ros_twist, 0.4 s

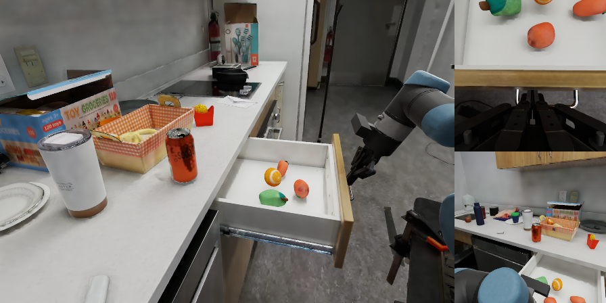R 357 -184 -59, 37 12 -92, 30 -95 -1, 1. Camera 293 496 359, 51 -72 -47, -83 -56 -4

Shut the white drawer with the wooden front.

twist: {linear: {x: 0.050, y: 0.016, z: -0.001}, angular: {x: 0.02, y: -0.05, z: 0.00}}
gripper: {position: 0.000}
